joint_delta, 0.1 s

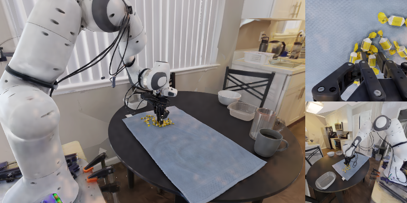R joints 13 32 6 -115 -4 146 23, 567 185 27, -1 -1 -100, 1 100 -1, 24. Camera 58 -499 528, 51 76 -40, 83 -55 0

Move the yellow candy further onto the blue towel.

R498501501497500511497501
